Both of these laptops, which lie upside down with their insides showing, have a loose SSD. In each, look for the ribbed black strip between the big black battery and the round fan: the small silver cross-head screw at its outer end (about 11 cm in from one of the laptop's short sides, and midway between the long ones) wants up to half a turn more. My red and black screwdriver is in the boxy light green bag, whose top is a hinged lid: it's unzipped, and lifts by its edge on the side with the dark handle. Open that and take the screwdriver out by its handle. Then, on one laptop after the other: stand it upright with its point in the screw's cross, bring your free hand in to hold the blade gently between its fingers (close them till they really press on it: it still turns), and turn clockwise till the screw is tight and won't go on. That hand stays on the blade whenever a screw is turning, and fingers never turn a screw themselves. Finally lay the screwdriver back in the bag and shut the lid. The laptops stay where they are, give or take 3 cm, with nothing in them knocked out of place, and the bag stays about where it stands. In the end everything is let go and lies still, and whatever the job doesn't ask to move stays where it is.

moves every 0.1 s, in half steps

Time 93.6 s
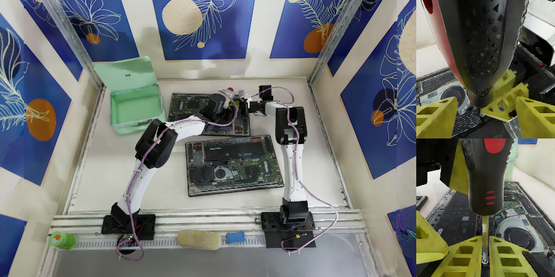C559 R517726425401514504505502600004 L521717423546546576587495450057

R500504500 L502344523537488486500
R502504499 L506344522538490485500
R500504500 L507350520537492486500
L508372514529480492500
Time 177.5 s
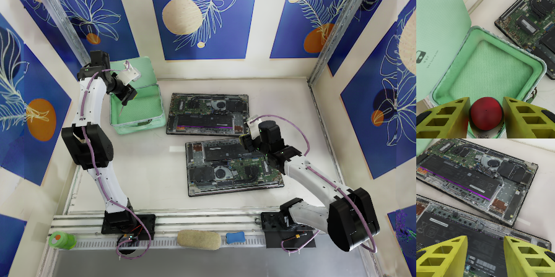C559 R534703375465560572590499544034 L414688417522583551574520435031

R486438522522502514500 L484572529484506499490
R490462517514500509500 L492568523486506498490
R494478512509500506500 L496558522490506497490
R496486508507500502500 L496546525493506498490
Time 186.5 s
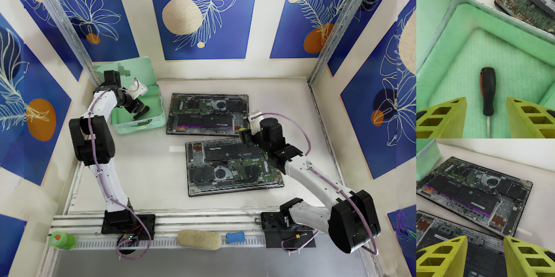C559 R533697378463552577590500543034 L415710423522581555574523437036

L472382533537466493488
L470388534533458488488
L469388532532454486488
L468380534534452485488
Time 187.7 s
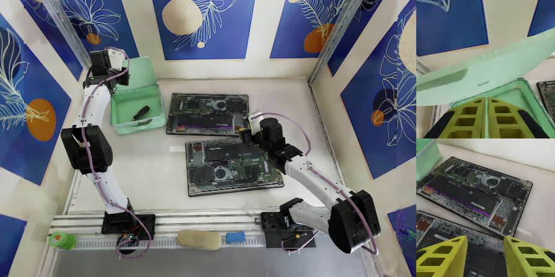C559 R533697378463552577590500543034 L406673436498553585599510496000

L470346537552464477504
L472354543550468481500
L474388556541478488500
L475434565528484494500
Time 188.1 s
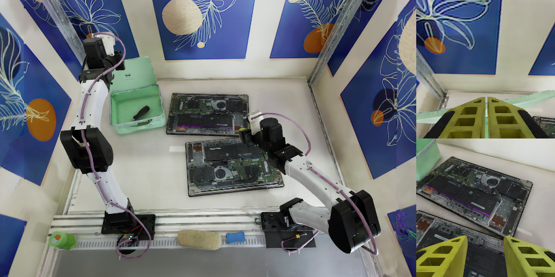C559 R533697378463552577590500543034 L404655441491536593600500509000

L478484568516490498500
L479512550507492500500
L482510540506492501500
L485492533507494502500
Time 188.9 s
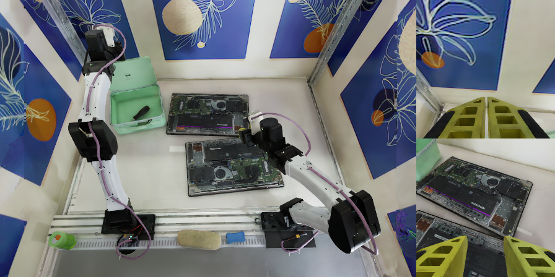C559 R533697378463552577590500543034 L403655452490532594599498511000

L486512528501494502500
L486508525502494503500
L486504518502494503500
L487504512502494503500
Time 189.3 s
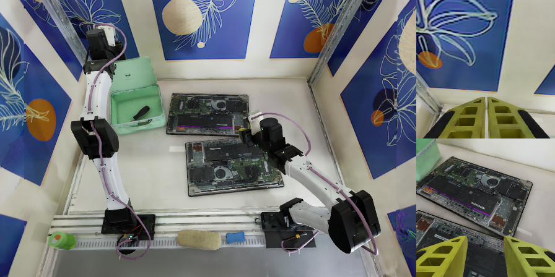C559 R533697378463552577590500543034 L402656455490533594599498511000

L488502511502494503500
L488502511502494503500
L488500511502494503500
L488502511502494503500
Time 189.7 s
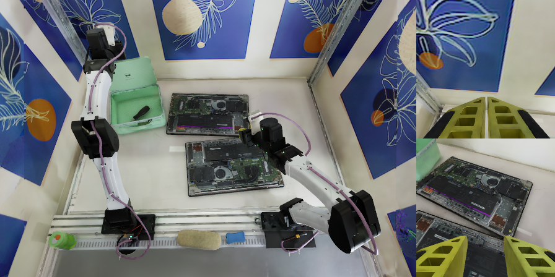C559 R533697378463552577590500543034 L402656455490533594599498511000

L489504508
L492504506
L495496504
L497492502
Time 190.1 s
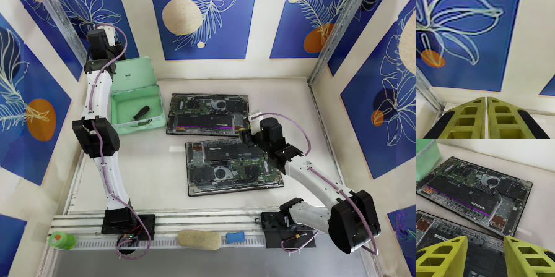C559 R533697378463552577590500543034 L401657456487533593599499514000

L498490501
L498492501
L500494500
L501494502
L501494502
L500494500
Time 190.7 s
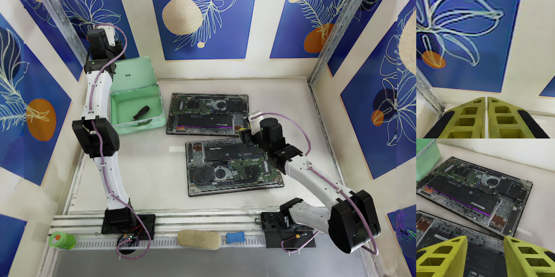C559 R533697378463552577590500543034 L401657456487533594599499514000

L500496500
hold
hold
hold
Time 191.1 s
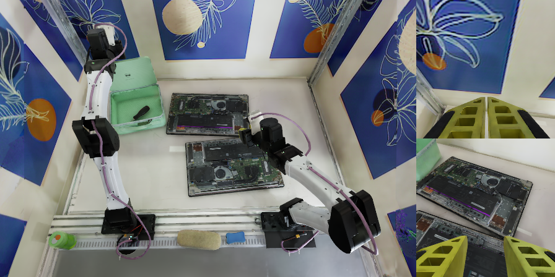C559 R533697378463552577590500543034 L401656456487532594599499514000

hold
L501514494496500498500
L501524492492500499500
L502536489489500498500
L501542484486500498500
L501544482483500497500
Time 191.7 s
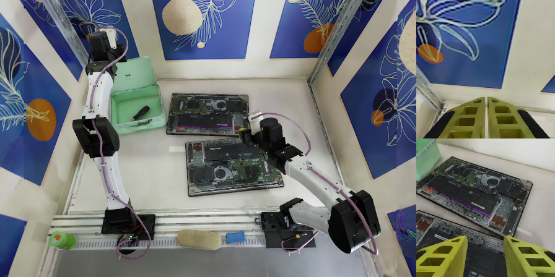C559 R533697378463552577590500543034 L401661456487536592599499514000

L504534478486500498500
L504530475486500498500
L503536470483500497500
L507522453480500497500
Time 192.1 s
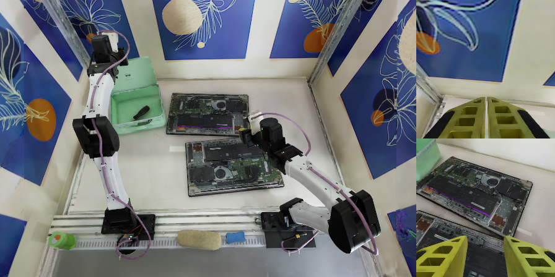C559 R533697378463552577590500543034 L401666455488539591599499514000

L513530436475502496500
L519542414469502495500
L525550398465502496500
L521546410469502495500
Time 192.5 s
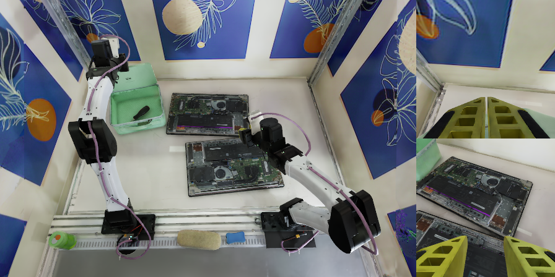C559 R533697378463552577590500543034 L403669446489547588599499513000

L521554413469502495500
L522560415469502495500
L522564415469502495500
L522572415468502496500
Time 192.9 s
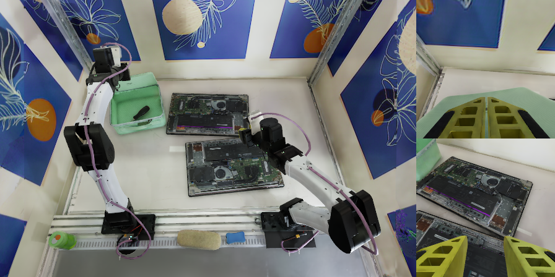C559 R533697378463552577590500543034 L405675437490555583599499512000

L522582415465502496500
L520578419465502496500
L520574419468502496500
L519568417470502497500
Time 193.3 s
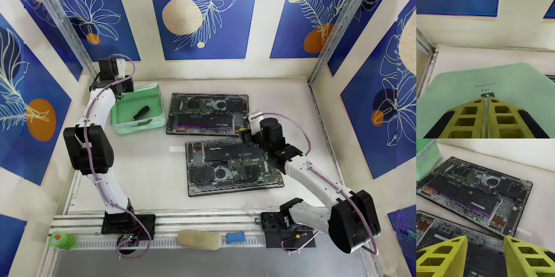C559 R533697378463552577590500543034 L408688429492566575599500512000

L518558420473502497500
L519558424476502498500
L517560425476502498500
L517558431479502498500
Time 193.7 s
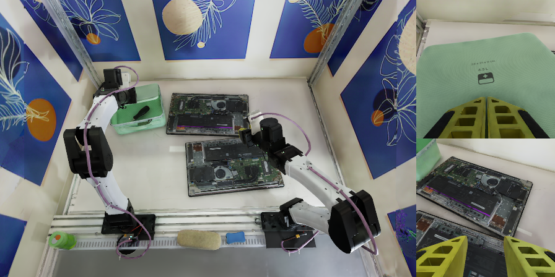C559 R533697378463552577590500543034 L410699420493574567599500511000

L515556439486502498500
L512550449494502499500
L511542455
L511528467
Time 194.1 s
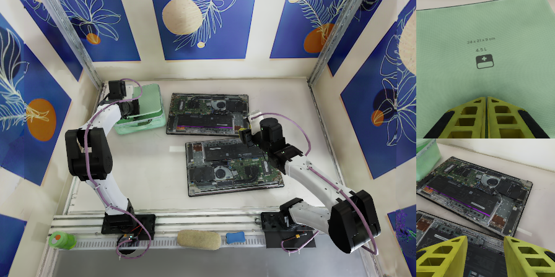C559 R533697378463552577590500543034 L411710413494578562599500510000

L509514479
L507506483
L507504483
L507504483
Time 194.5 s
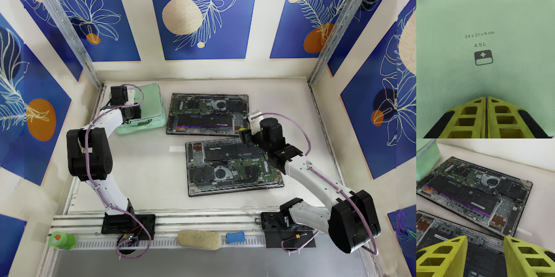C559 R533697378463552577590500543034 L411715412494577563600500510000

L507504483
L506504481
L506506481
L506508481
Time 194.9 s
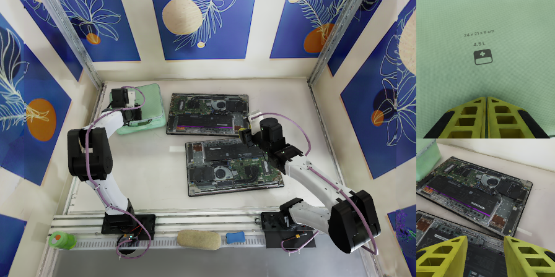C559 R533697378463552577590500543034 L411716412494576565600500510000

L506504481
L506502481
L505502479
L506502478
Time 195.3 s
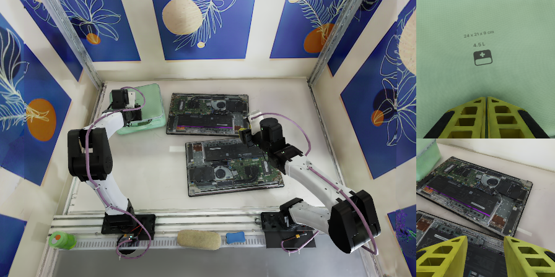C559 R533697378463552577590500543034 L412716412494575566600500510000

L505502479494500499500
L504502482494500499500
L501502487
L500502490
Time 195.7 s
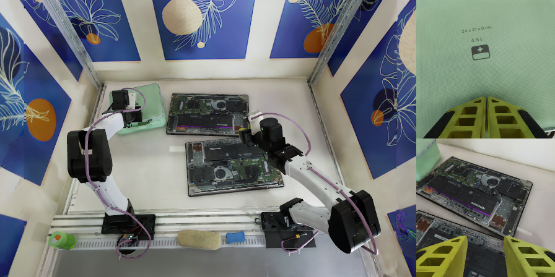C559 R533697378463552577590500543034 L412716411494576565600500509000

L500502493
L499502496
hold
hold
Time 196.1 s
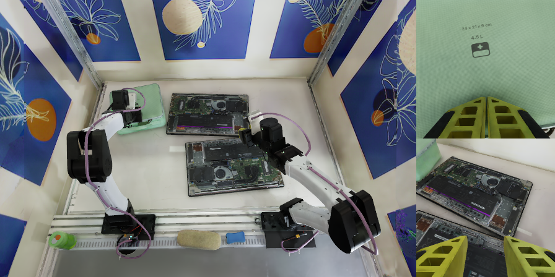C559 R533697378463552577590500543034 L412716410494577564600500509000

hold
L500506500
L500510500
L500514500
L500518500
L500516500
L500516500
L500516500
L500516500
L500516500
L500516500
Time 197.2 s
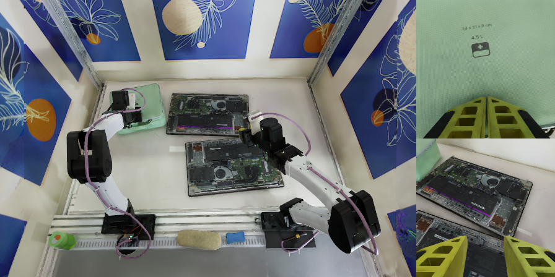C559 R533697378463552577590500543034 L412716410494576565600500509000

L500516500
L499516498
L499490491
L497464485
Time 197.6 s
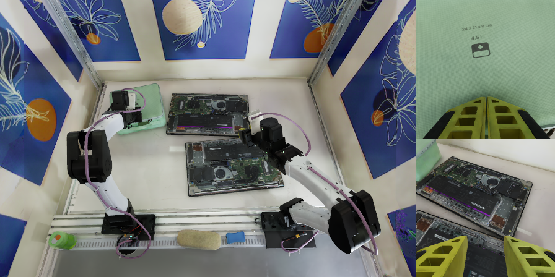C559 R533697378463552577590500543034 L412716410494576564600500509000

L485466456500494500500
L473468436506490501500
L473474446508490501500
L465480449511486502500
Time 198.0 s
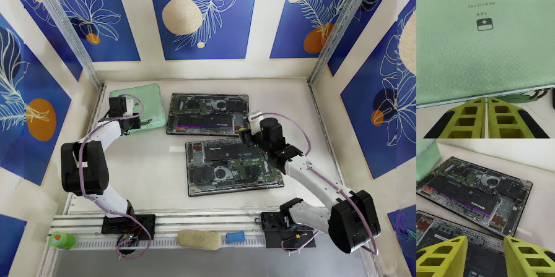C559 R533697378463552577590500543034 L412715399493578563599500511000

L456482453515484504500
L459482458515484504500
L459486478518486504500
L463492500521490502500
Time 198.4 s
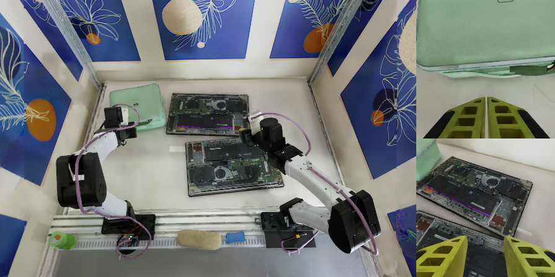C559 R533697378463552577590500543034 L408717389489577562598500518000

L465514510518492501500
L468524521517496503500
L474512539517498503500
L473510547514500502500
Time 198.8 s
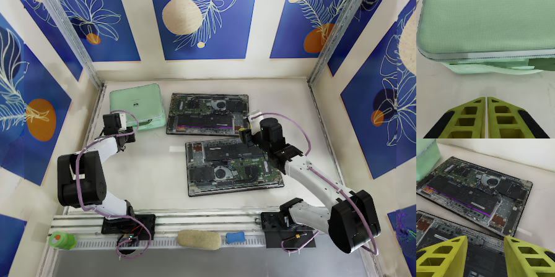C559 R533697378463552577590500543034 L404723388486576564598500521000

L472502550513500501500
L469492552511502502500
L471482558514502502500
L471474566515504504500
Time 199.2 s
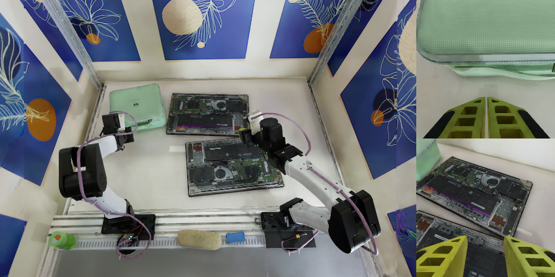C559 R533697378463552577590500543034 L401726390484577562597501524000

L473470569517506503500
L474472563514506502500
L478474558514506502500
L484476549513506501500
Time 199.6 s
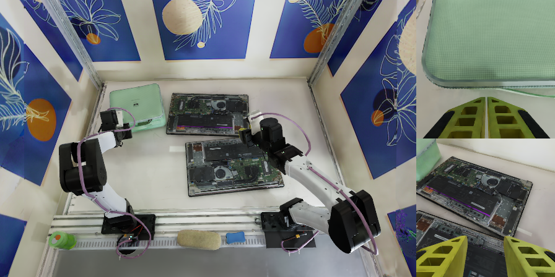C559 R533697378463552577590500543034 L398726394484576563597501524000

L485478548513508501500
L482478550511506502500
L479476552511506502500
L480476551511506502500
